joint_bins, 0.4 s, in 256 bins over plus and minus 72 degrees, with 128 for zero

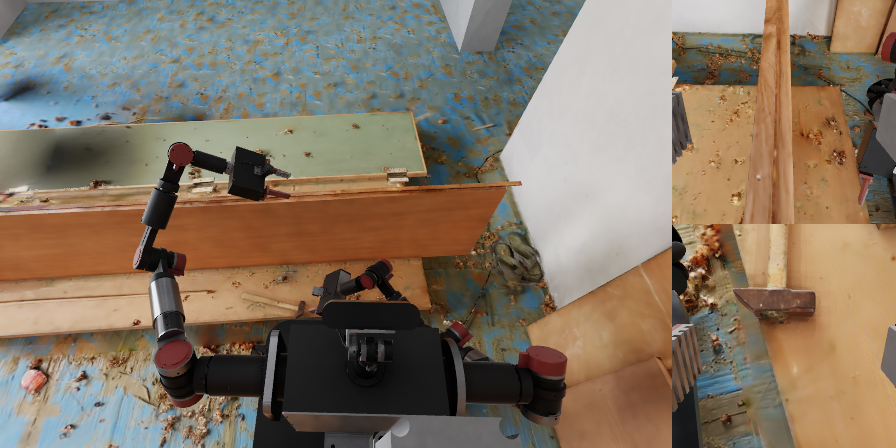R joints 132 -110 -125 -64 31 80 -36, 334 132 105, 11 56 -82, 98 -19 0, 70. L joints -159 -63 125 -73 -103 85 45, 532 213 485, 7 -87 -49, -100 -9 2, 70. Camera -170 48 1347, 55 1 -83, 3 -100 0

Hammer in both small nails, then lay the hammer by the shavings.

132 122 128 142 129 123 124 255 130 124 120 128 134 133 126 255
